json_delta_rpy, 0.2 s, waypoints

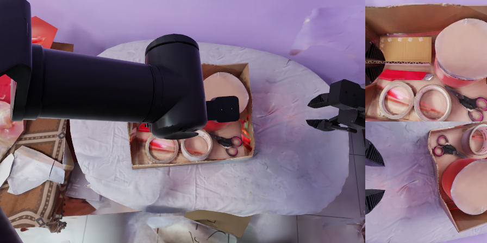R 421 -215 168, 26 30 -92, 96 -20 21, 35. L 427 156 166, 38 2 -92, -92 -7 -38, 3. Camera 156 193 850, 34 -10 -94, -4 -99 10

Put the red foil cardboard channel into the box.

{"right": {"position": {"x": -0.2, "y": 0.2, "z": -0.1}}, "left": {"position": {"x": 2.3, "y": -1.0, "z": -9.3}, "grip": 0.00}}
